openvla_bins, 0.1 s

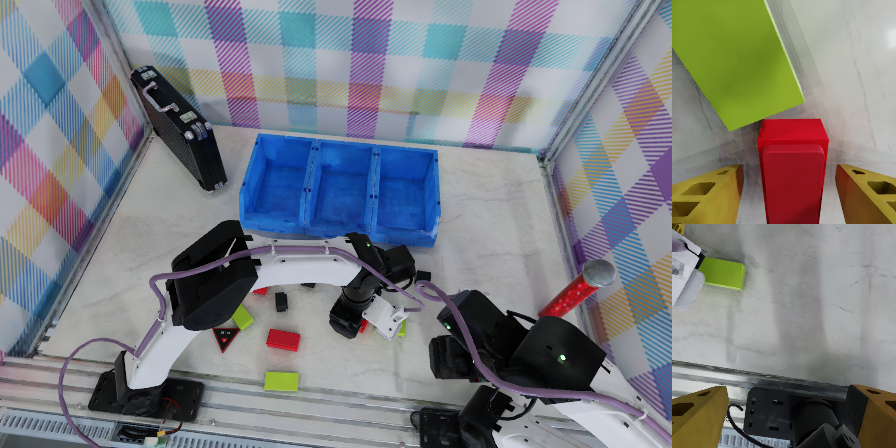R 211 219 671, -4 26 96, 100 -3 5, 71. L 38 195 856, -2 57 82, -50 71 -50, 56. Camera 833, 2 -57 -82

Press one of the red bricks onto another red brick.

128 128 128 128 128 128 190 128 128 128 128 128 128 149
